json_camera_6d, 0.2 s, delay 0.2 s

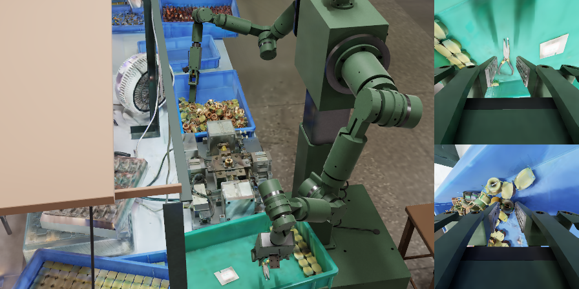R -104 -196 2344, -8 98 17, 8 -17 98, 29. L 148 340 1621, -3 45 89, -100 4 -6, 37. Camera 1346, 0 -78 -62
{"right": {"position": [-0.104, -0.196, 2.344], "rotation": [-0.994, -0.094, 0.063, 0.078, -0.168, 0.983], "gripper": 0.029}, "left": {"position": [0.148, 0.340, 1.621], "rotation": [0.066, 0.893, -0.445, -0.997, 0.045, -0.057], "gripper": 0.037}}

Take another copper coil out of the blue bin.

{"right": {"position": [-0.101, -0.206, 2.344], "rotation": [-0.994, -0.095, 0.062, 0.077, -0.168, 0.983], "gripper": 0.019}, "left": {"position": [0.134, 0.327, 1.615], "rotation": [0.047, 0.902, -0.429, -0.999, 0.035, -0.035], "gripper": 0.038}}
